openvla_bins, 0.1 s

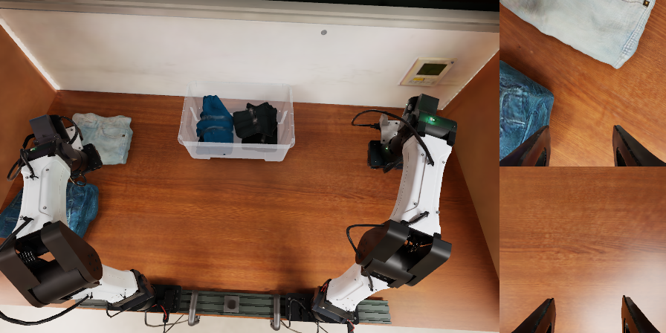R 352 -12 749, 4 24 97, 100 2 -5, 41. L -469 -8 791, -23 5 97, 88 -41 23, 41. Camera 893, 2 -45 -89

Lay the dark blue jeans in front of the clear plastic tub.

128 128 128 128 128 128 112 123 132 126 127 127 126 112
